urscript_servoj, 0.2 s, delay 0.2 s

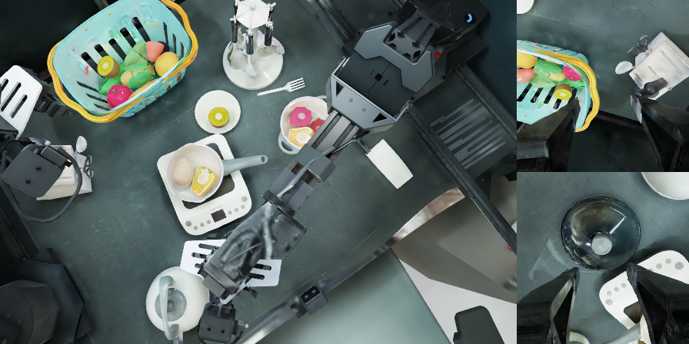R joints 17 48 -46 -2 88 -28, -141 68 90, 0 1 -100, 72 69 1, 46. L joints 32 -12 18 2 71 105, 186 179 220, 12 -20 -97, -24 95 -22, 53. Camera -123 13 716, 13 -10 -99, -58 -81 1
servoj([0.3007, 0.8325, -0.8099, -0.0281, 1.5402, -0.4887]) # right
rq_move(65) # right
servoj([0.5544, -0.2145, 0.3088, 0.0279, 1.2466, 1.8330]) # left
rq_move(37) # left

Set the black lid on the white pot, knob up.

servoj([0.3030, 0.8527, -0.8090, -0.0294, 1.5356, -0.4879]) # right
rq_move(66) # right
rq_move(34) # left
